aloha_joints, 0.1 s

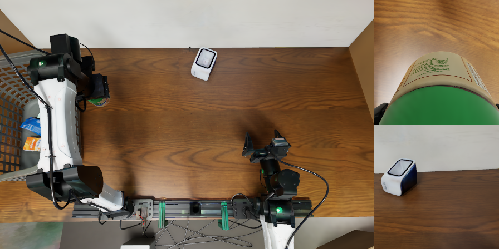R joints -3 1 1 -4 -8 2, 242 -236 181, 99 9 -7, 9 -100 -3, 97. L joints 9 99 109 -83 -1 -1, 357 317 265, 29 7 -96, 19 -98 -2, 68. Camera 19 18 871, 35 0 -94, -1 -100 0
[0.165, 1.733, 1.906, -1.443, -0.018, -0.011, 0.69, -0.058, 0.015, 0.012, -0.070, -0.142, 0.042, 1.00]

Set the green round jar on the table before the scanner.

[0.117, 1.741, 1.837, -1.388, -0.023, -0.017, 0.64, -0.058, 0.015, 0.012, -0.070, -0.142, 0.042, 1.00]
